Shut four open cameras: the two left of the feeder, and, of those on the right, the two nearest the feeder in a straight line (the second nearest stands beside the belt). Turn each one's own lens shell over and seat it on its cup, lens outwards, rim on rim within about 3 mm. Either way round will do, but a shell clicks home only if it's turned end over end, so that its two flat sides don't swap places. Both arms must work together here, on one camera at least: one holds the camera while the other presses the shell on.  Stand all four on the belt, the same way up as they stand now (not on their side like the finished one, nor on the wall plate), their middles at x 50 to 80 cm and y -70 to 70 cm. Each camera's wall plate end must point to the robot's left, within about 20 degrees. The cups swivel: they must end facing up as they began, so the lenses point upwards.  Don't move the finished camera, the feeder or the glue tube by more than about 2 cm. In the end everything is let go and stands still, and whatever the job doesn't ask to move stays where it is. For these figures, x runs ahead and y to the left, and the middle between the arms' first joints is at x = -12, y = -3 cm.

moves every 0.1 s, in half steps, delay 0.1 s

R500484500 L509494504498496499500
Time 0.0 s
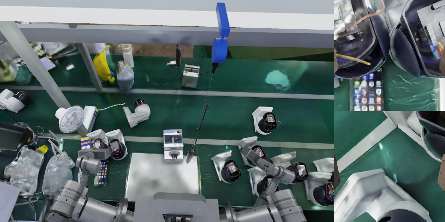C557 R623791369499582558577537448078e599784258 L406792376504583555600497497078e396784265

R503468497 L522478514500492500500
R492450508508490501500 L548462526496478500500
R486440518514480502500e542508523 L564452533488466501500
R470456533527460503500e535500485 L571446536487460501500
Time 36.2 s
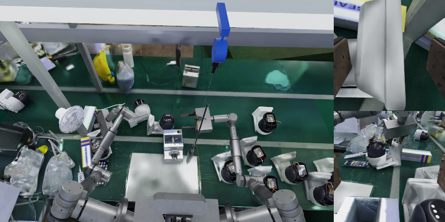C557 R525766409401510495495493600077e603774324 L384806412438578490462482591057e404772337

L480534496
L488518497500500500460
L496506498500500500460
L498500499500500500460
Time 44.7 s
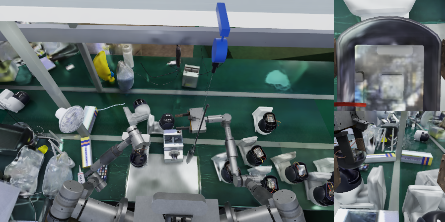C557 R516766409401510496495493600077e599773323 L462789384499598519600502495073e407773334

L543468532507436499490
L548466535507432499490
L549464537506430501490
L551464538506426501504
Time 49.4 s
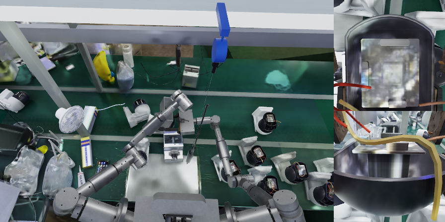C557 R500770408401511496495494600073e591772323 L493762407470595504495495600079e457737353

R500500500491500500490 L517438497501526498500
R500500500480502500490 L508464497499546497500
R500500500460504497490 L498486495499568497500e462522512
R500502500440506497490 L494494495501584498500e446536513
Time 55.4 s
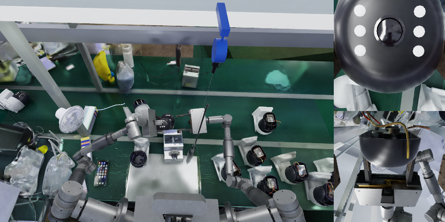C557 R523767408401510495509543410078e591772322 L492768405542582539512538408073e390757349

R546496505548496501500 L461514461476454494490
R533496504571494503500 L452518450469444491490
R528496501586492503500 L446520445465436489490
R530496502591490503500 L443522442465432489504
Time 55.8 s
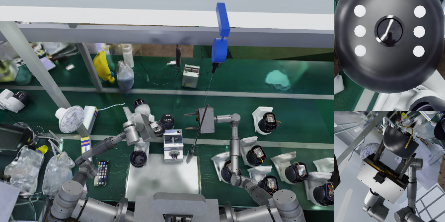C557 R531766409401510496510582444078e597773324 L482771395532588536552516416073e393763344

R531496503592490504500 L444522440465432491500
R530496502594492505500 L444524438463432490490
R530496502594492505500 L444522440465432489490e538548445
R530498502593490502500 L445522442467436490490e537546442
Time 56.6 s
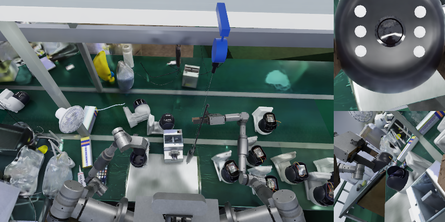C557 R544764410401510496503565576078e608773326 L461784373520597516597482486073e402778324

R530498502592490504500e513496506 L495542487
R527496503582492502500e510496507 L498522495
R521498503571494503500 L499506497
R514498502549494502500
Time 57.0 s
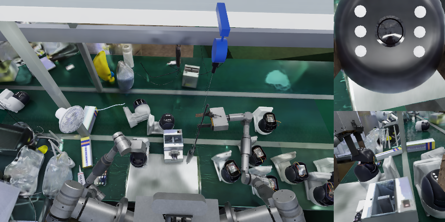C557 R549763411401510496497506600078e610772326 L461789371520597514598482489073e400781318

R511498500530496502500
R504500500513500501500
hold
hold
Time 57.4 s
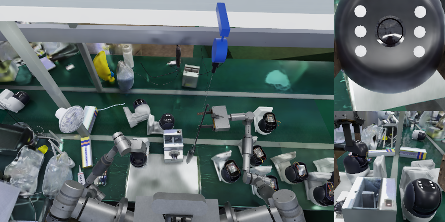C557 R551763411401510496495493600078e612772326 L461789371520597514598482489073e400781317

hold
hold
R511502494498504495500 L496512494500498500490
R521504487495508491500 L492522488500494500490
R548510471489520484500 L491522490
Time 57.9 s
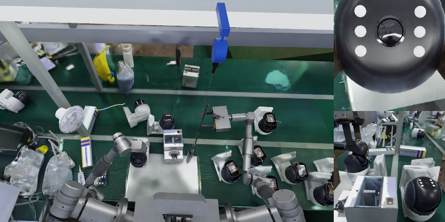C557 R553763410401512498498495600078e614775322 L460791370520597515598482490073e399781316

R570516457483530475500 L496516494
R591522442480538467500 L492510499
R606524434477544463500 L488506501
R610526426473546462500 L484504502
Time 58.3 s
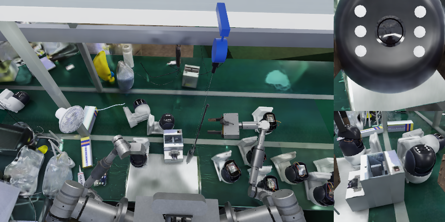C557 R570766398409535520524508597078e620781306 L459793369520597515598482491073e397782312

R606526425474546460500 L484504502
R592526412475548458500 L489508500
R577528396473550457500 L495512498501502503490
R558530384473550457500 L500514496502504514504
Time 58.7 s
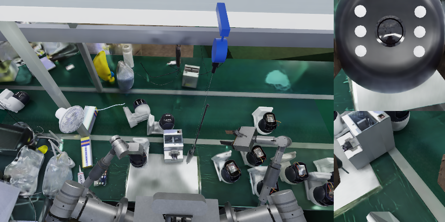C557 R590771380435565539561514578078e627785288 L457795369519597516598482490073e395782312

R545530380473548457500 L503514497502504521490
R538526386474544460500 L510512498502504521493
R536524395477542463500 L511512496503504519494
R528522423484530473500 L508510497502504514493
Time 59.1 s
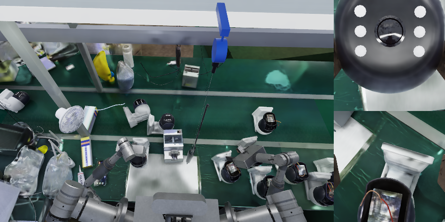C557 R598777356471587540586505551078e630785275 L457798368505598517599497487073e396781315

R519520447488520482500 L505510498502502510490
R509524475493510490500 L504506500502502505514
R501528494 L503502499501500503506
R500520500 L501490503
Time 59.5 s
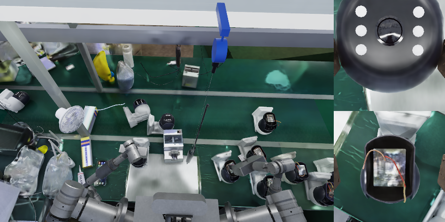C557 R601782350482591537590500543078e631785270 L458799368501598518599502486078e398780318

R500512500 L500480504
R500508500 L501466512
R500506500 L503456517
L504466520
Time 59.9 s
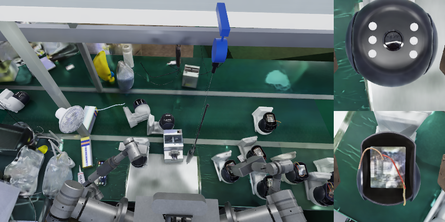C557 R601784350483591537590500543078e632784267 L458792370500598518599502487078e400779321

L504484521
L501494512
hold
hold
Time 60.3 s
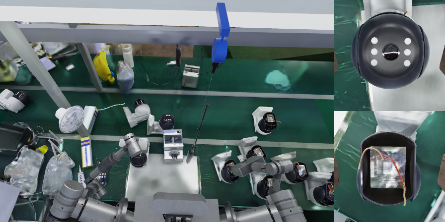C557 R601784350483591537590500543078e631784267 L459790373500598518599502487078e402778325

hold
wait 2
L498514504497500497460
L498526505495500496460
L496532505495500496468
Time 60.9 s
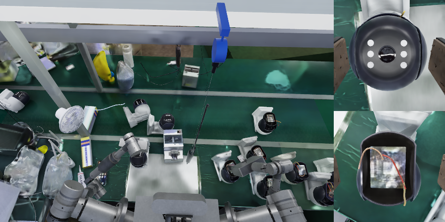C557 R601784350483591537590500543078e631784267 L459792373502599517599500486043e402778324

L497532503497500497485
L498526499498500499494
L499518497
L499514497
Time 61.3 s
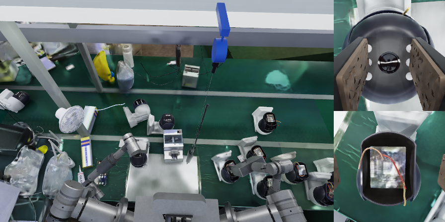C557 R601784350483591537590500543078e631784267 L459798373504599515599498486030e399779320

L499512497
L499506497
L500502500
hold
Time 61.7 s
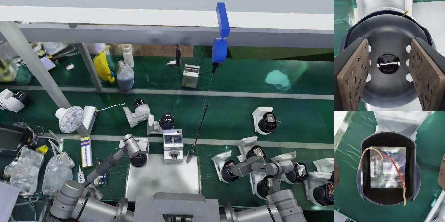C557 R601784350483591537590500543078e631784267 L459799374504599516599498486029e399779320

hold
L501488507
L502476514
L502476521506514496535
L500478524510528493535
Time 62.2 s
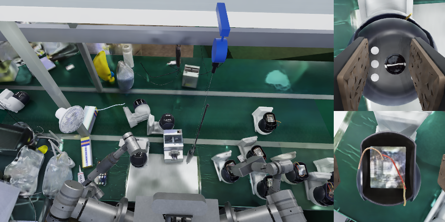C557 R601784350483591537590500543078e631784267 L459796376505598517598498482047e396778321

L492486527517546490517
L491488531524562485500
L487492529525566483500
L487492529527568484500
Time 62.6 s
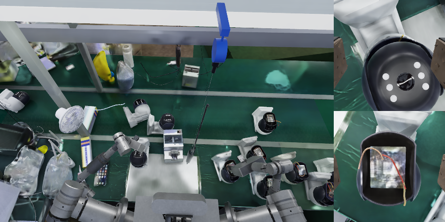C557 R601784350483591537590500543078e631784267 L458793382525593526581494442064e383776318

L484492530527568484500
L484490530525568483500
L484490530525568483500e447480472
L487490529525568483500e460482487
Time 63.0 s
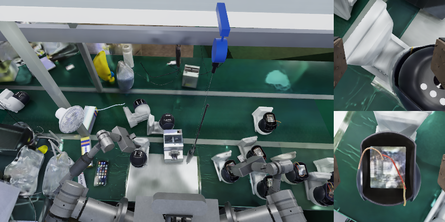C557 R601784350483591537590500543078e631784267 L456790389550583524538503408064e367771312

L490490526523562484500
L489490526522556486500
L492492518516540489500
L496494514508522492500
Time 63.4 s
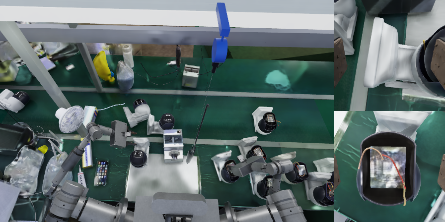C557 R601784350483591537590500543078e631784267 L453790393566575512500515401064e362768312

L499498506503510497500
hold
hold
hold
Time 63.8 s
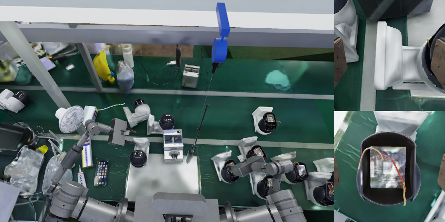C557 R601784350483591537590500543078e631784267 L454788394567573510496518402064e362768313

L502512501
L504526502
L509552504500502500500
L515572507
L517566506499502502500
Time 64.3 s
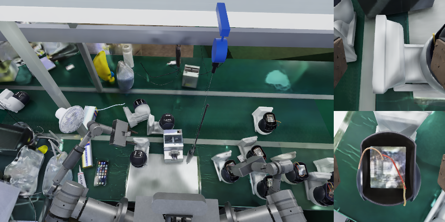C557 R601784350483591537590500543078e631784266 L456798395567573510494518402064e363769312

L515552505
L515546505
L517544506
L515536505
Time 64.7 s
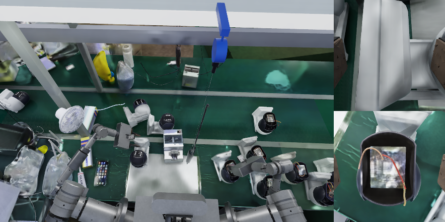C557 R601784350483591537590500543078e631784266 L459808396567574509494518402064e367771311

L512530503
L505516502501500498460
L504504502501500498460
L500500500500500500460
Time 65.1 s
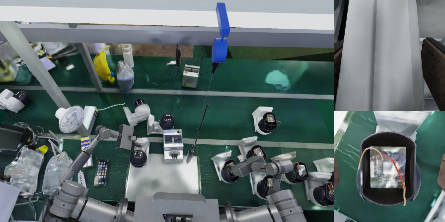C557 R601784350483591537590500543078e631784266 L460812397567573509494518402041e368773311

L500500500500502500460
L500500500500502500460
L500500500502500501460
L500484500
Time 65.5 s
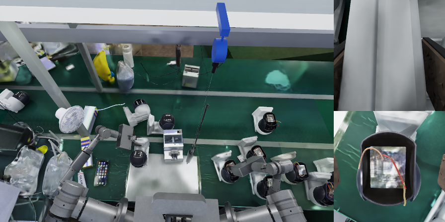C557 R601784350483591537590500543078e631784266 L460812397567573509494518402041e368772311

L500468500
L504438502
L507414503498494499490
L525394509498482499490e514498528
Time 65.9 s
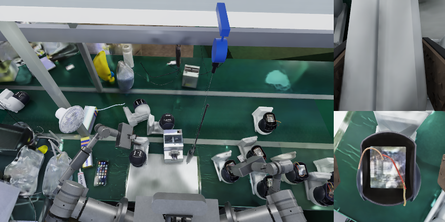C557 R601784350483591537590500543078e631784266 L461802397567574509495517402041e368771314

L539386511498474499490e527502534
L551382514501470498490
L554382516501468498490
L572400530501460498490
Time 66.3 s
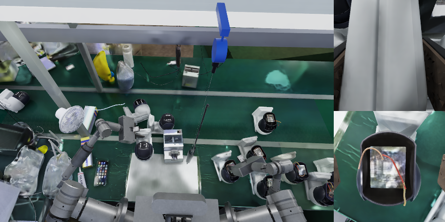C557 R601784350483591537590500543078e631784266 L469778400563574523516517403041e375770323

L589418546503452499490
L603450559502450501490
L610474567501450498490
L611482571501450498490
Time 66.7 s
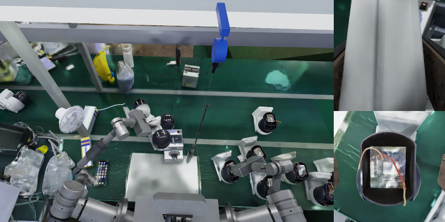C557 R601784350483591537590500543078e631784266 L489769412549575545551517416041e394767338

L611484571501448498490
L613484570502448501490
L612484568502448501490
L612478568503448499490
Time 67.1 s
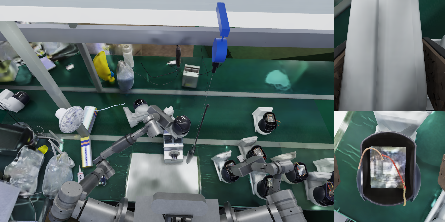C557 R601784350483591537590500543078e631784266 L511767428527575560579518442041e422759348

L611480569503448499490
L600498560503456499490
L590514549503462499490
L557558530501476498490
